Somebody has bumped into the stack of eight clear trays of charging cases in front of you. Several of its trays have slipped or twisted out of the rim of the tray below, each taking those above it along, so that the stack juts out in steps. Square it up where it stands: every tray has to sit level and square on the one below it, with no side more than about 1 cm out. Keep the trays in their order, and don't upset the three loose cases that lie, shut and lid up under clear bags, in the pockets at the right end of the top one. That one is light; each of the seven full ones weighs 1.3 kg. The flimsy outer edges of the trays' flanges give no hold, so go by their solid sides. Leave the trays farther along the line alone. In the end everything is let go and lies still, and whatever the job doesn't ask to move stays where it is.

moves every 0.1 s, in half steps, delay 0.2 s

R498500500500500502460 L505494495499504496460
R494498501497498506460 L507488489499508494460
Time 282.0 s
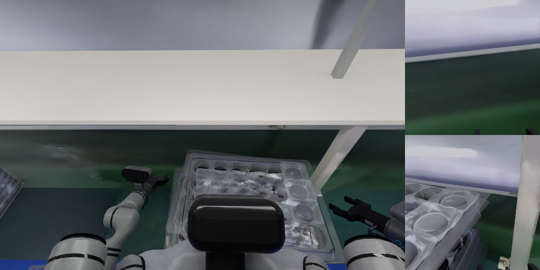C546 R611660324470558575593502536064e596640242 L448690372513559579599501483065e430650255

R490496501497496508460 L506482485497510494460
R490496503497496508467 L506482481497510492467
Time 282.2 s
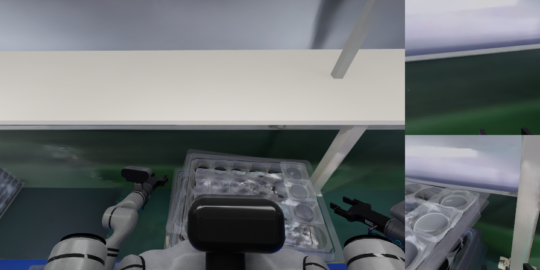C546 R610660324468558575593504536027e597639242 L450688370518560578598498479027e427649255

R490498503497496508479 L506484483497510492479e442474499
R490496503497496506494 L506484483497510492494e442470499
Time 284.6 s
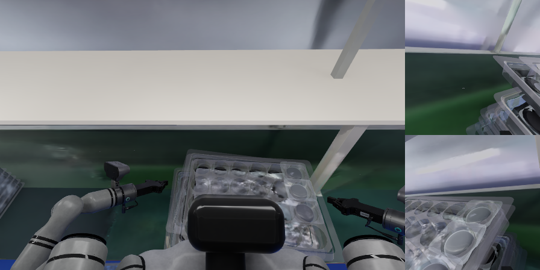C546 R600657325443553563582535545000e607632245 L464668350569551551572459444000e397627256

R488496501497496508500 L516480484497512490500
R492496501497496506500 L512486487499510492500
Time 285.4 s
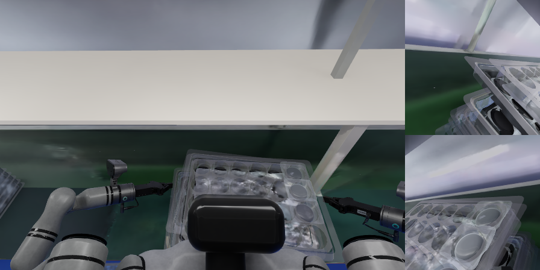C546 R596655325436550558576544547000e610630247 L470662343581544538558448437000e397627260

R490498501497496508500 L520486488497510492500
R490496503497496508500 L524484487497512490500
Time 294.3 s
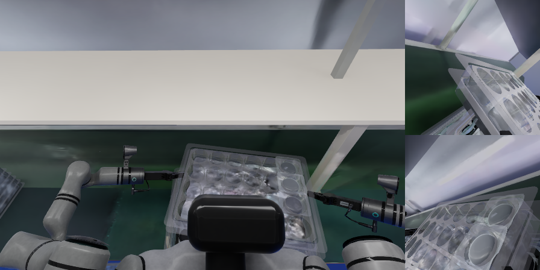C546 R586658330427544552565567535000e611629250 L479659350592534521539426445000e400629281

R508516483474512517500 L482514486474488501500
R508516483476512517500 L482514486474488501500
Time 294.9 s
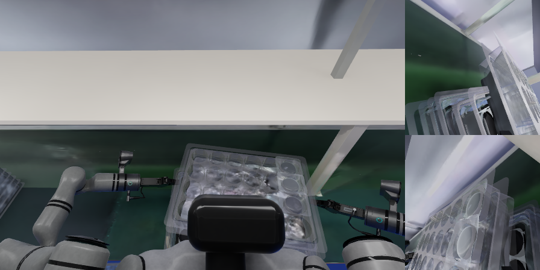C546 R589663325426544551555583507000e611628248 L475663346590539520543414474000e398627277

R487510490484508512500 L497510490484492500500
R489506495487506508500 L501508494488494501500
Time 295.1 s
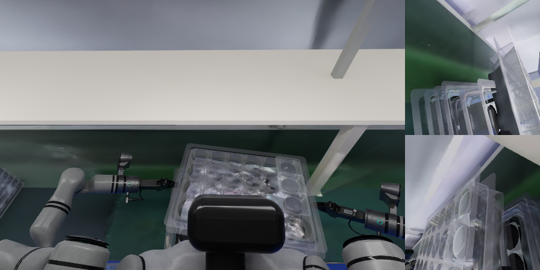C546 R588665324425544550550587499000e611629248 L475665344589541520544412484000e397626276

R486502498493502505500 L513504496494498501500
R482500500 L523502497
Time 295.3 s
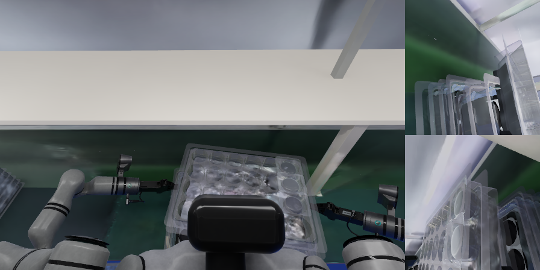C546 R587666323425544550547588493000e610629247 L475666343589542520544411489000e397626275

R486500498 L516500498
R488498499 L512498498
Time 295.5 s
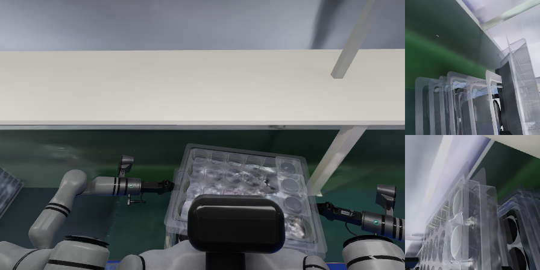C546 R585666324425544549547588493000e610630247 L477666343588543519545411490000e397626275

R486494498 L510496497
R486488498 L513492496
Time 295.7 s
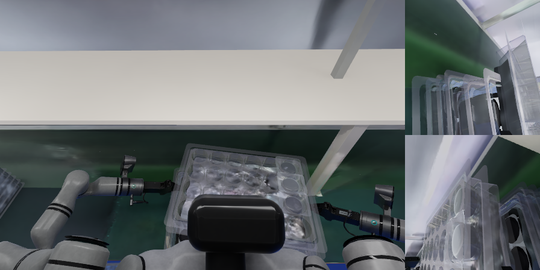C546 R585666324425544549547588493000e609630246 L478666343588543520545411490000e397627275

R488486501 L515484496
R482486502 L508484487
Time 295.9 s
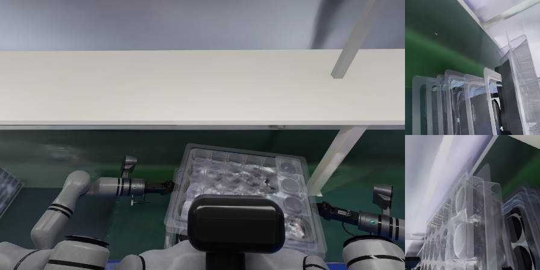C546 R584665323426545550547588491000e609630245 L479666342588544520546412491000e397627274

R478486501 L500484480
R476486501 L495484475
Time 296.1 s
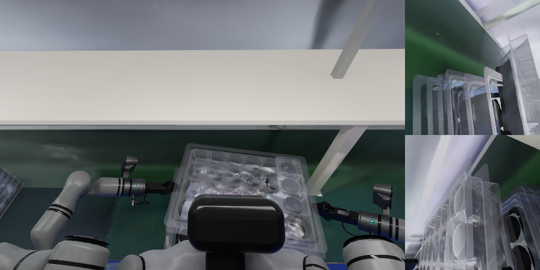C546 R584665324426546550548587491000e608630245 L479666342587544520547412491000e396626273

R473488503 L494484471
R478488501 L497484477
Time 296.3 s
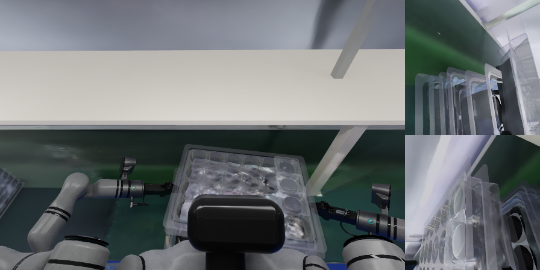C546 R582665324426546550548587491000e608631244 L477667340587545521547412491000e396626271

R478488501 L497484477
R476488501 L495482475
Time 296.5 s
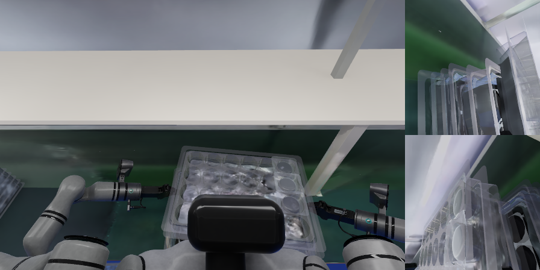C546 R581665324426546550548587491000e607631244 L475667338587545520547412491000e395626269

R476488501 L498484480
R476488501 L498484480
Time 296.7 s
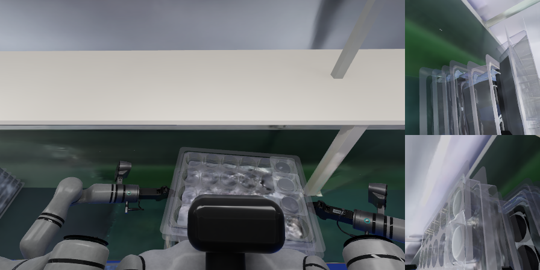C546 R580665324426546550548587491000e607632244 L474666336587545520547412491000e395625267

R474488501 L497484475
R476488501 L498484480
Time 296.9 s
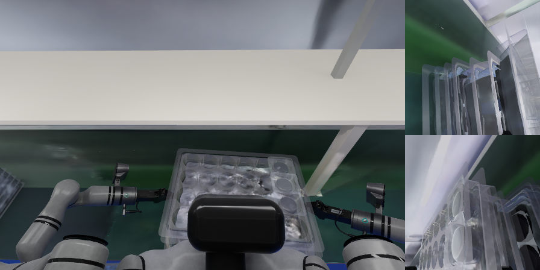C546 R579665325426546550548587491000e606632243 L473667335587545521547412491000e395625265

R478488501 L500482480
R476488501 L498482480501502494500
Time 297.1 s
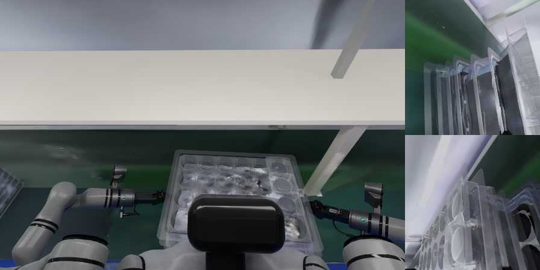C546 R578665325426546550548587491000e606632243 L471667333587545520547412491000e395624264

R474488499 L499484478
R476490499 L500486480
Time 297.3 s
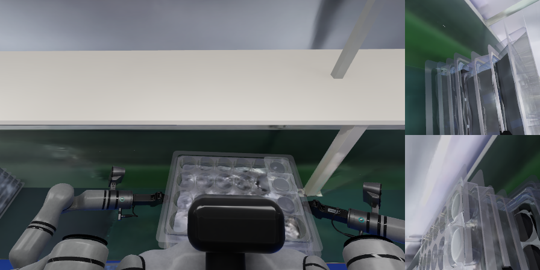C546 R576665325426546550548587491000e605633243 L470667331587545521547412491000e394624262

R478492501 L502488482
R480492500 L504488486
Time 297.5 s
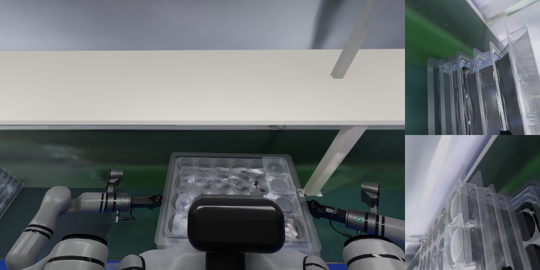C546 R575665325426546550548587491000e605633243 L469667329587545521547412491000e394624260

R484494498 L505490491
R488496499 L506492497
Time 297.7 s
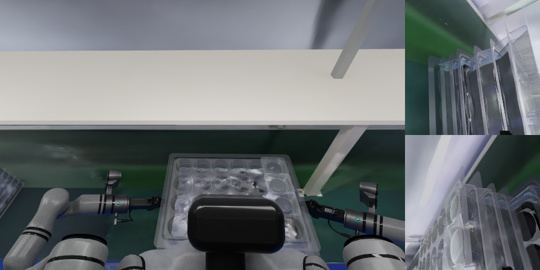C546 R575666325427546550548587491000e604634243 L468667328587544520547412491000e394624259

R494496499 L504492499
R496496500 L500494500
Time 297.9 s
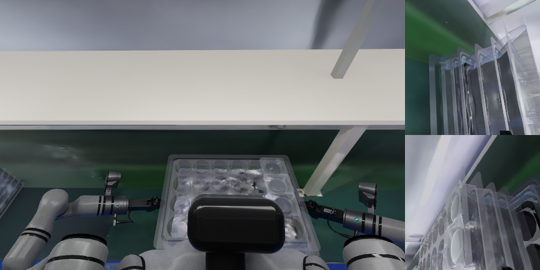C546 R575666325426545550548587491000e604634243 L468667328587544520546412491000e395624259

R500496500 L498496502
R502498500 L498498504
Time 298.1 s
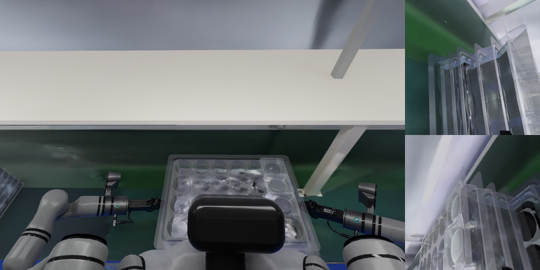C546 R575666325426544550547588492000e604634243 L468667328588543520545411491000e395624259

R504500500 L498500504
R504500499 L496498503
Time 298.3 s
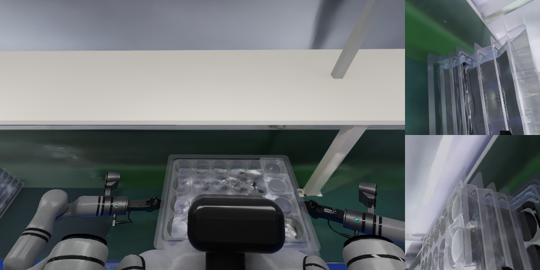C546 R575666326425544550547588492000e605634244 L468667328588543520545411491000e395624260

R504500499 L492496503
R504498499 L492496503
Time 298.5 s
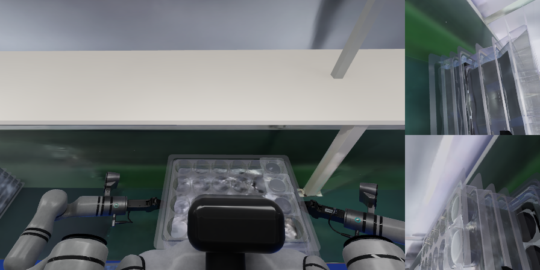C546 R576666326425544550547588492000e605634244 L467668328588542520545411491000e395624260

R504498500 L490496503
R504498500 L490496503
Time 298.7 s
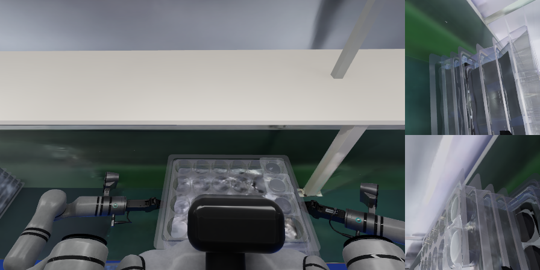C546 R576667326425544549546588492000e605633244 L466668328588542520545411491000e395624260

R504498500 L490496503
R504498499 L490496503
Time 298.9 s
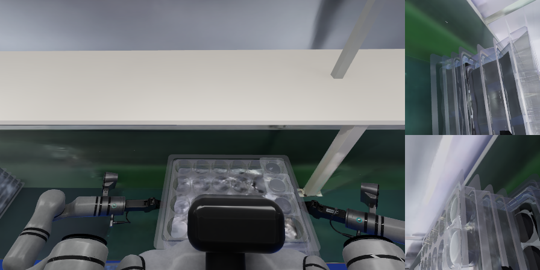C546 R577667326425544549546588492000e605633245 L466668328588542520545411491000e395624260

R502498498 L494496503
R500498500 L498496504
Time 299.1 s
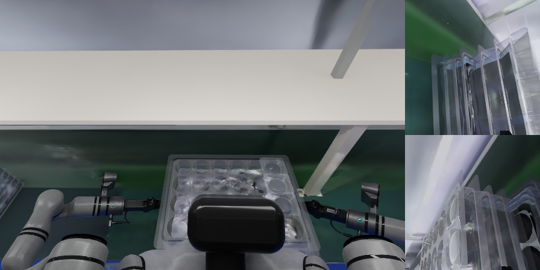C546 R577667326425544549547588492000e606633245 L465668328588542520545411491000e395624260

L500496502
L500496502
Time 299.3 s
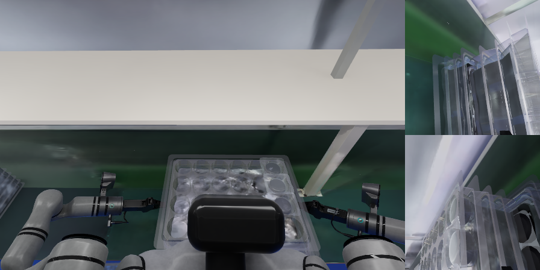C546 R577667325425544549546588492000e606633245 L464668328588542520545411491000e394624260

L498496502
L498496502
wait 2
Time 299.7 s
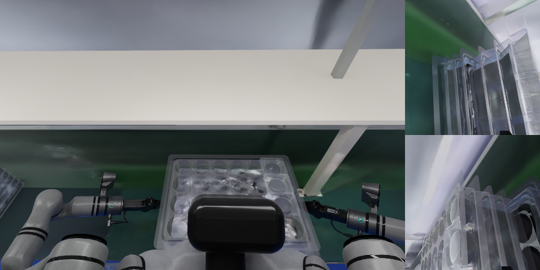C546 R577666326425544549546588493000e606633245 L464667328588542520545411491000e394624260

hold
R508508499 L500504500506502501500
R518516498 L502510500510504501500
R516516498 L502510500506502501500
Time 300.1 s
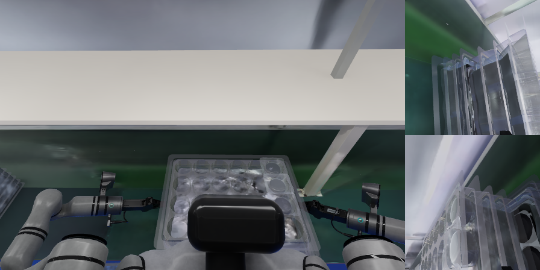C546 R579667325425543550546588493000e606633245 L464668328589542520545412487000e395624260

R515516496 L502510498506502501500
R517518496498498498500 L502512498508504501500
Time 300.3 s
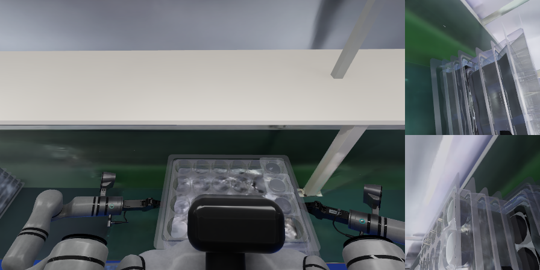C546 R580668325425543550546588493000e606633246 L464668328589542520545412485000e395625260

R521522497 L500514498508504501500
R521520497 L502514498508504501500
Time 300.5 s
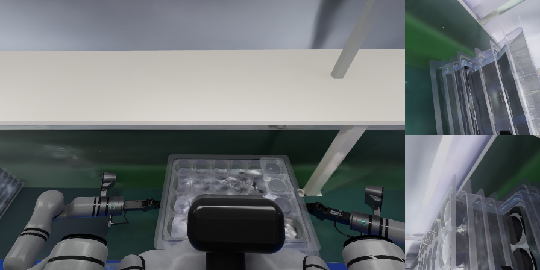C546 R582670325425544549547588493000e607632247 L464669328589542520545413481000e396625260

R517518496498498500500 L502512498508502499500
R515518496 L502512498508502499500
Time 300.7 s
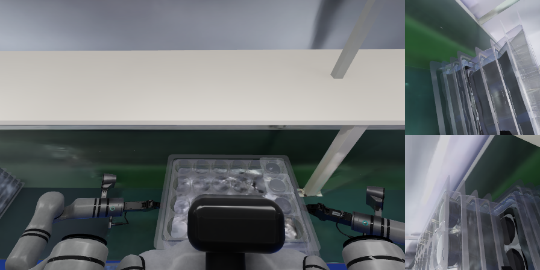C546 R584672325425544549547588493000e608632249 L464671328589541520545414478000e396626260

R519520496 L502514498508504501500
R521522495498498500500 L502514498508504501500
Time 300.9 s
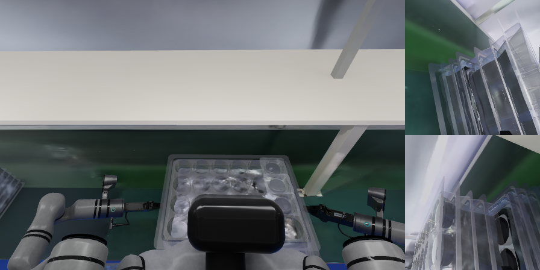C546 R586673325425544549547588493000e609631250 L464672328589540521545414474000e397627260

R519520496 L502512498508504501500
R515516496 L502510496508502501500
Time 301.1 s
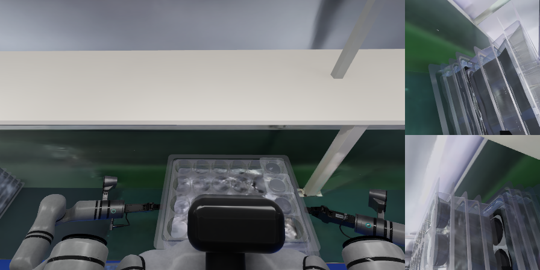C546 R588676324424544548547588493000e610631252 L464673328589540521545416471000e398628260

R513518496498498498500 L504510499508502501500
R513520496 L504512499506502501500
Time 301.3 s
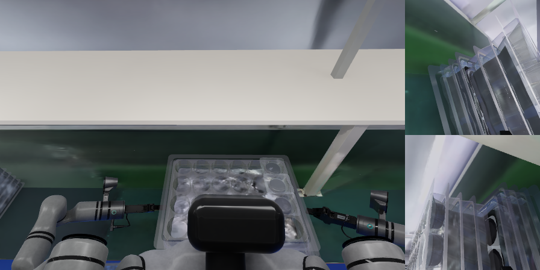C546 R590677324424544548547588493000e611630254 L465674328589540521545417467000e398629260

R512520498 L504510499506502499500
R511518495498498500500 L506508499506504499500
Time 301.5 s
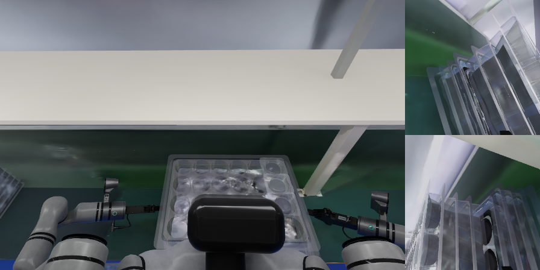C546 R591679324424545548548588494000e612629256 L465675328589540521545418465000e399630260

R509516495 L506508499506502501500
R508514497 L506508499506502501500
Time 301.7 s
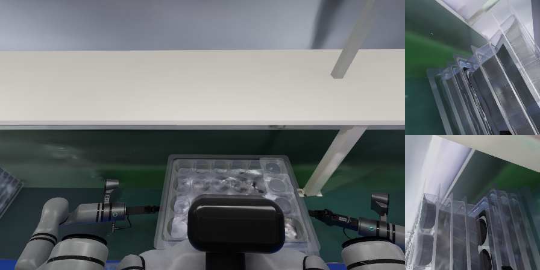C546 R593681323424545547548588494000e613629258 L465675328590539521544419462000e399630260

R508514497 L504508497
R502512498 L504506497502502500500
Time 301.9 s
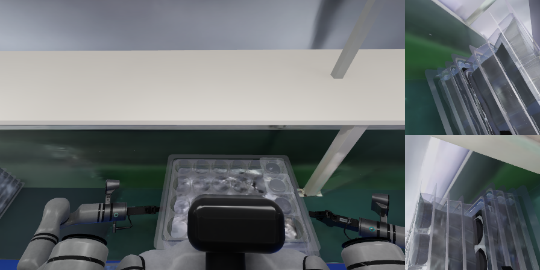C546 R594682323424545547548588494000e613628260 L466676328590539522544420459000e400631260

R494512497 L506506497504502500500
R492512497498498500500 L506506499504502500500
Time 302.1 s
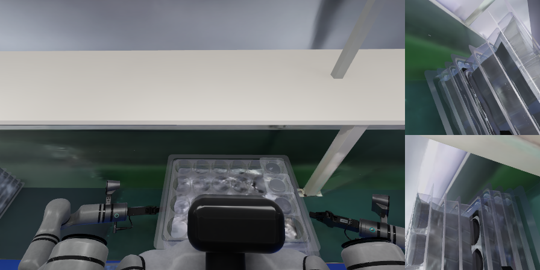C546 R594683323424545547548588493000e614628261 L466676328590538522544420459000e400631260

R493512495 L506506499
R494512497 L504506499502502500500
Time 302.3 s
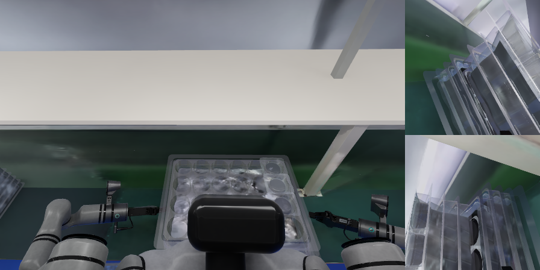C546 R593684323424545547548588493000e613628261 L467677328590538522544421457000e401632260

R494512497 L504504499504502500500
R496508498 L508502497
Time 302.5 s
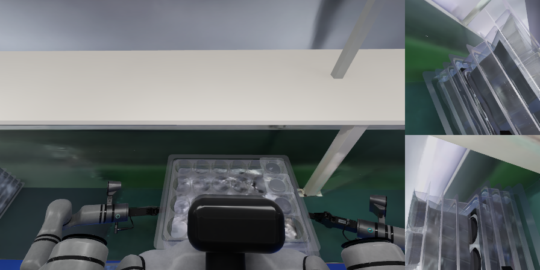C546 R593685323424545546548588493000e613628261 L467677328590538522544422456000e401632260

R498506498 L510502497
R498504498 L510504497
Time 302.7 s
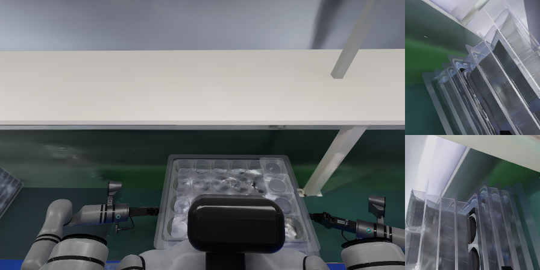C546 R593685323424545546548588493000e613629262 L467677328590538521544422454000e401632260

R498504498 L510504497
L509502495
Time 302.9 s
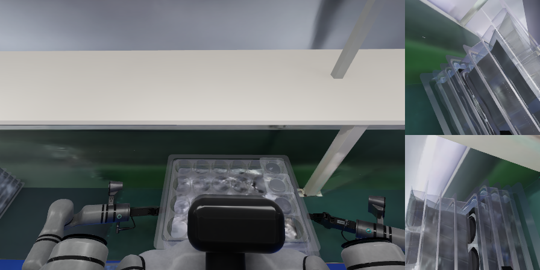C546 R593685323424545546548588493000e613629262 L468677328590538522544422454000e401633260

R500504498 L507500495
L507498493
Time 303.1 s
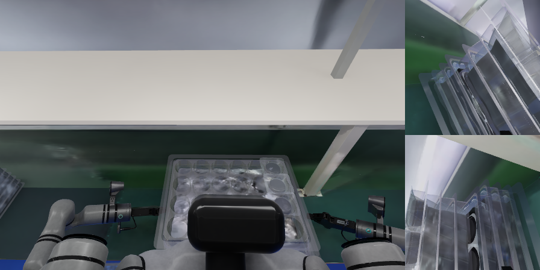C546 R593685323424545546548588493000e613629262 L469677328590538522544422454000e401633259

L509498493
L509498493
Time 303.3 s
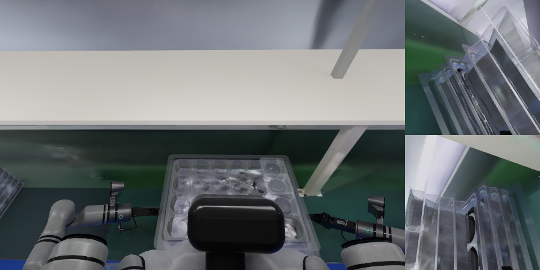C546 R593686323424545546548588493000e613629262 L469677328590538522544423455000e401633259

L507500493
L507500493
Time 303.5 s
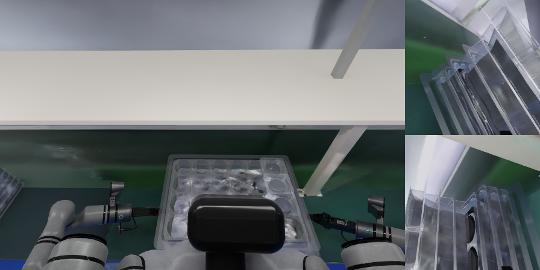C546 R593686323424545546548587493000e613629262 L469677328589539523545423455000e402633258

L507498493
L509498493
L509498493
L507500493
L507498493
L513498492
L519498492
L523498491
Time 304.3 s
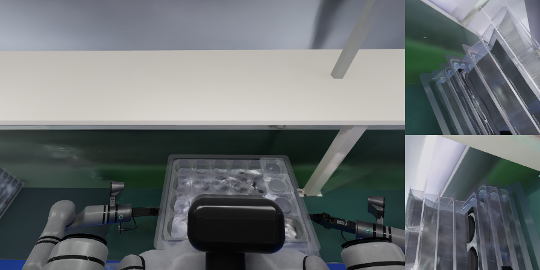C546 R593686323424545546548587493000e613629262 L469677328589539523545423455000e402633258

L528496489
L528494489
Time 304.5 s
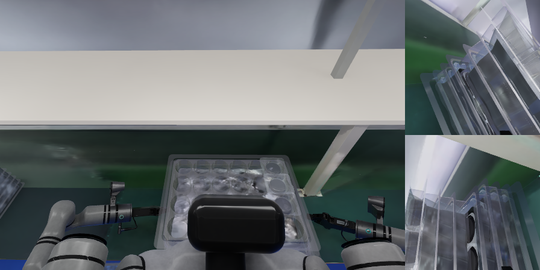C546 R593686323424545546548587493000e613629262 L470677328589539523546423455000e402633258

L528496487
L530500488
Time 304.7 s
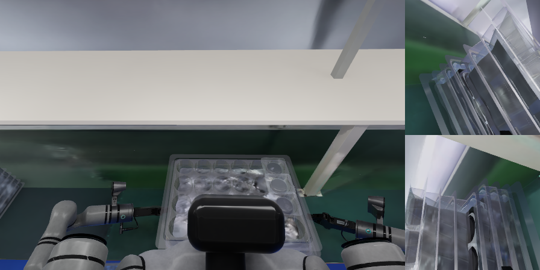C546 R593686323424545546548587493000e613629262 L471677328589540523546423455000e402633258

L530500486
L530496486
